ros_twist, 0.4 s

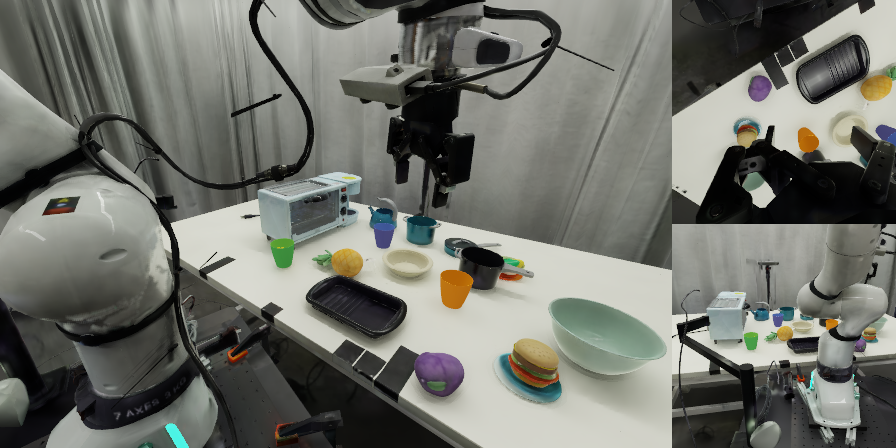R 384 -136 353, 15 11 -98, 26 95 15, 88. Camera 28 -379 468, 58 73 -37, 78 -62 0

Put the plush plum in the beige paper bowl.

twist: {linear: {x: 0.018, y: -0.069, z: -0.250}, angular: {x: -0.06, y: 0.13, z: -0.30}}
gripper: {position: 0.088}
